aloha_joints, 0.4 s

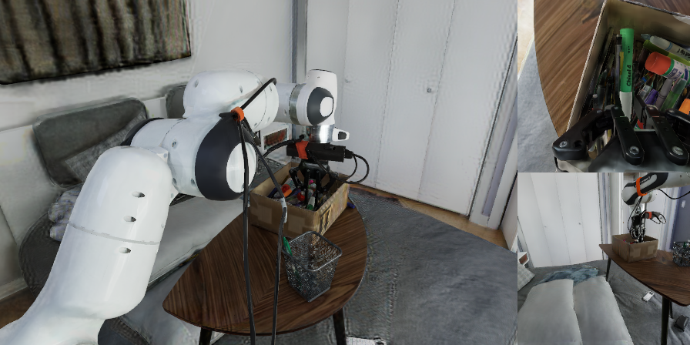R joints 7 36 -5 -67 1 95 -15, 688 30 70, -18 -6 -98, -31 95 0, 25. Camera -56 -337 581, 72 53 -46, 58 -81 -3
[0.121, 0.631, -0.095, -1.175, 0.011, 1.651, -0.264, 0.28]

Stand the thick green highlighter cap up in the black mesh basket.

[0.121, 0.643, -0.095, -1.164, 0.014, 1.663, -0.255, 0.28]
